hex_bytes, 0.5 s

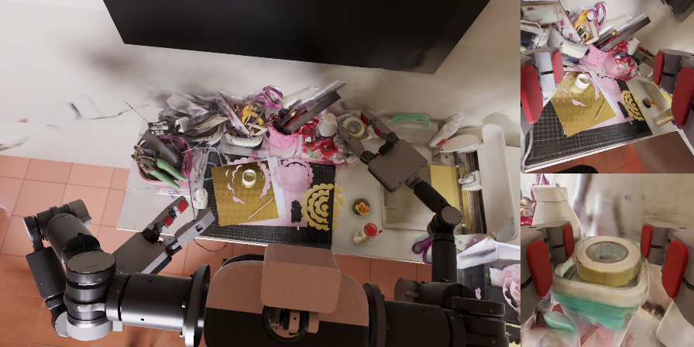R 319 1144 581, -57 17 80, 81 0 58, 84. L -167 1066 271, 64 24 73, 71 -55 -44, 106. Camera 1296, 1 94 33, 100 -1 0

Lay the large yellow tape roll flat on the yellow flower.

7F08017FE80E7F57FA566800800800800800800000
